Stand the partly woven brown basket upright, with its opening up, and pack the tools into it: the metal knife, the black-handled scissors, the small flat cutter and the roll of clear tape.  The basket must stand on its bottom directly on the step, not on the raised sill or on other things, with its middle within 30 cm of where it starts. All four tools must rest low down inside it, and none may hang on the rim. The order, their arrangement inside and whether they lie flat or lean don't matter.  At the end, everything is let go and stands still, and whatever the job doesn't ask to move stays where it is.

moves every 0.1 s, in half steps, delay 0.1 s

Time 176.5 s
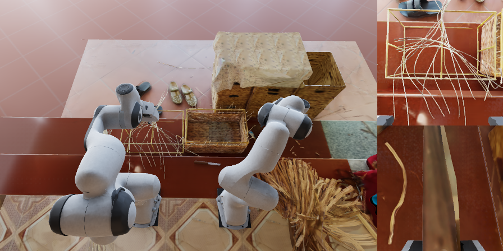C562 R661818421500600502521498598029e597690360 L436736382502600500600498499078e434651266

R419376471
R412372467
R391370467
R409396468
R395398468
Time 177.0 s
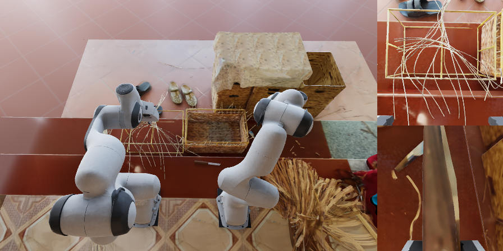C562 R649801421501600501521499598029e588675354 L436736382502600500600498499078e434651266

R397418467495498503490
R393430465495496503490
R390438469497496503490
R415450470
R417458471498496501490
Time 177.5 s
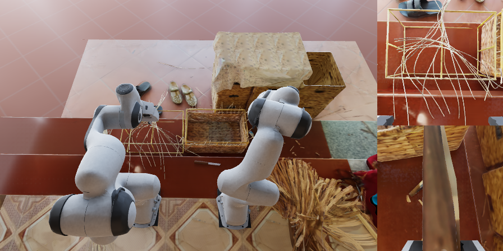C562 R630790420500600500519500598029e578664347 L436736382502600500600498499078e434651266

R414464472
R406470473498496499490
R419472477
R416474481502496501490
R414476480
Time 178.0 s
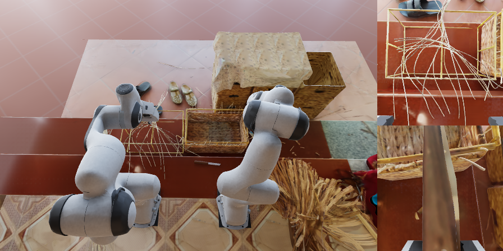C562 R615787418500600499516501599029e573659342 L436736382502600500600498499078e434651266

R404478479502496501490
R420478480
R416478481
R413478482502496501490
R405478482
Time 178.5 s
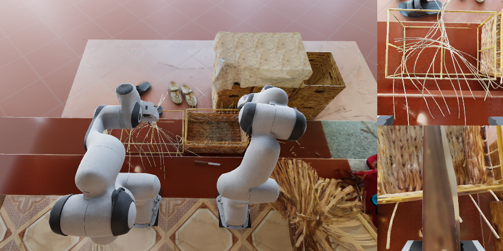C562 R602787417499600499514501599029e569656340 L436736382502600500600498499078e434651266

R422478482
R420478482502496501490
R416478481
R408478480502496501490
R424480483
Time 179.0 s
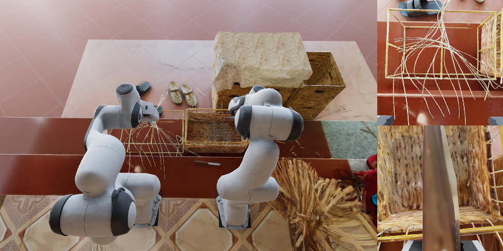C562 R587786416499600498511502599029e564654337 L436736382502600500600498499078e434651266

R420480482502496499490
R418480481
R410480481502496501490
R424482483
R422482482502496501490
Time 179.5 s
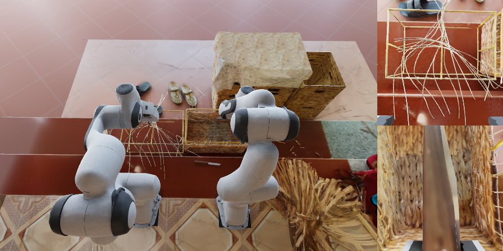C562 R571786416500600498509502600029e560653335 L436736382502600500600498499078e434651266

R422482482
R412482481502496501490
R427482484
R424482483
R424484483502496501490
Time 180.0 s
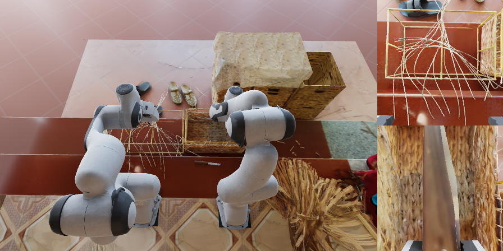C562 R554785415499600499506501600029e556652333 L436736382502600500600498499078e434651266

R413484482
R430486483
R434506484502496499490
R440524486
R437544487
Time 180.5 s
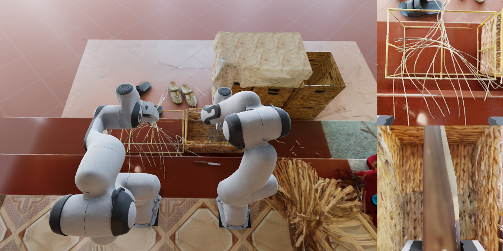C562 R540786414499600500503500600029e553653334 L436736382502600500600498499078e434651266

R453540490
R471560493
R486572498
R495588503
R497574503
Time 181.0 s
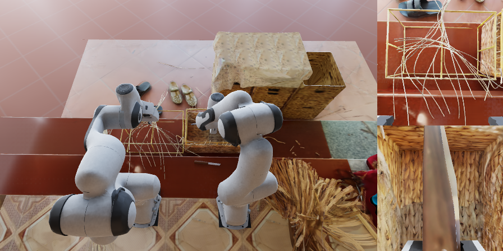C562 R534797411499600500502500600029e549657340 L436736382502600500600498499078e434651266

R496578507
R497582510
R497590510
R499574510
R500580508
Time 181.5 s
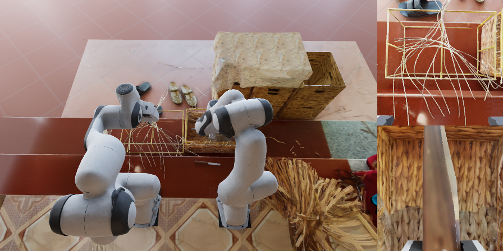C562 R534810411500600500502500600029e547665350 L436736382502600500600498499078e434651266

R501584511
R501588511
R501574509
R501570509
R503560511
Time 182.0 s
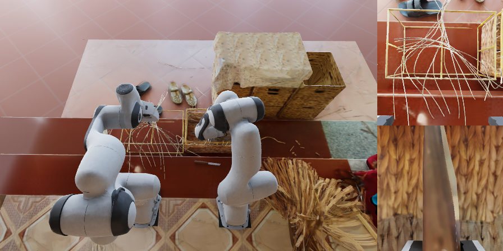C562 R534825411500600499502501600029e545676360 L436736382502600500600498499078e434651266

R503550511
R503544511
R503536509
R503528509
R504524507
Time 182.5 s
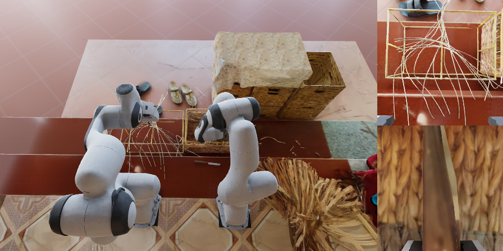C562 R533834411500600499503501600029e544684365 L436736382502600500600498499078e434651266

R504520507
R505520506
R505520506
R505514506
R505508506
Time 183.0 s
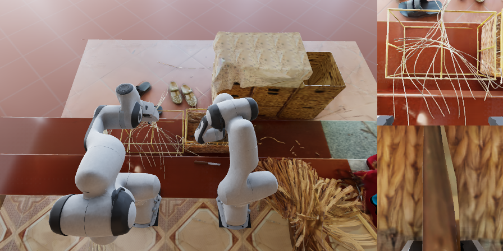C562 R533838411500600499503501600029e543687367 L436736382502600500600498499078e434651266

R505504506
R505500506
R505498506
R503498503
hold
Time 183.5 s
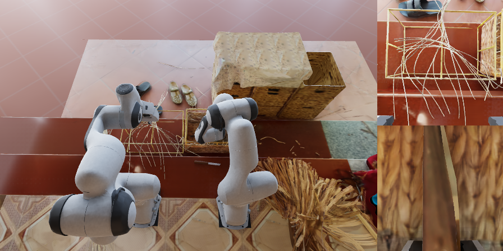C562 R534839412499600500503500600029e544688368 L436736382502600500600498499078e434651266

hold
hold
R501500498500498500519
R501500498500498500519
R501500498500498500519
hold
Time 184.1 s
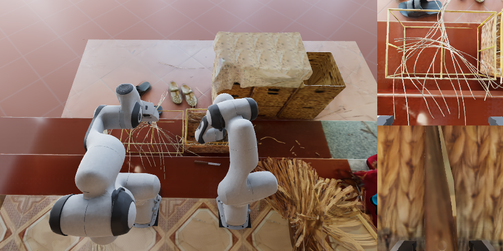C562 R534839412499600500502500600046e544688368 L436736382502600500600498499078e434651266

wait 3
R501470498
R501440498
R501394496
R502356492
R504328487
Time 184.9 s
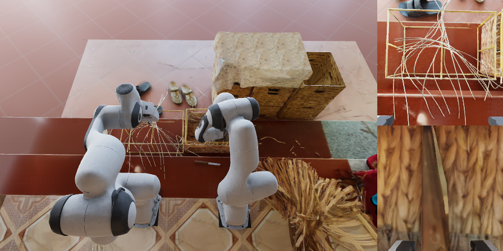C562 R533833414499600502502498600047e544683365 L436736382502600500600498499078e434651266

R506316481494500498500
R505360476494502498500
R506364473494502500500
R507364471494502500500
R536366471495506503500
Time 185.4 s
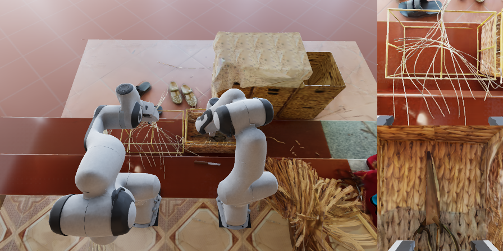C562 R534804415499600502502498600047e549663348 L436736382502600500600498499078e434651266

R564364474496510505500
R588402471498514508500
R597440469496516511500
R595474468498516514500
R565492472496510511500
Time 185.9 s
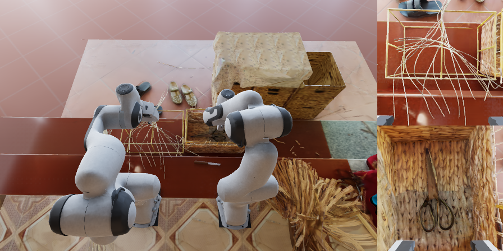C562 R550787414496600503512497599047e557653335 L436736382502600500600498499078e434651266

R559500476496510511500
R560500483498510512500
R569500486500512513500
R556498488501510511500
R562500488503510511500
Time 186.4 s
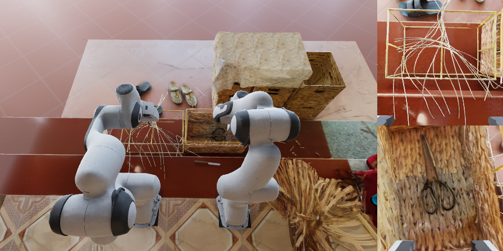C562 R565788412492600503520498598047e562652333 L436736382502600500600498499078e434651266

R564500488503510511500
R574502489502512513500
R557502490503510511500
R561504493503510511500
R562506496502510513500
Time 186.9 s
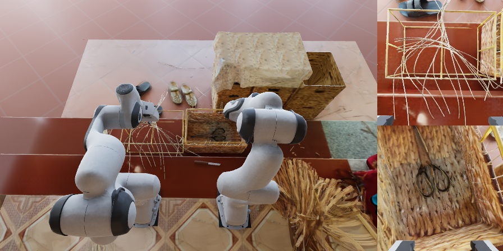C562 R579788411488599506528498596047e566652333 L436736382502600500600498499078e434651266

R571508499502512515500
R556508502500508513500
R559508505500510515500
R563510507502510515500
R573510508501512517500
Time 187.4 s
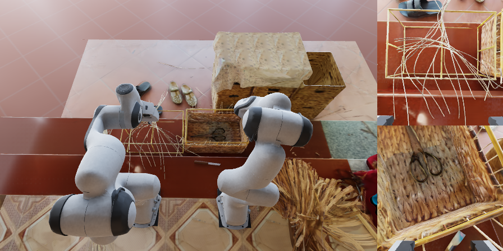C562 R594788409484598509537497593047e572653333 L436736382502600500600498499078e434651266

R558510507502508515500
R563518507502510515500
R562528509503512518500
R570536509502516520500
R555532511501512517500
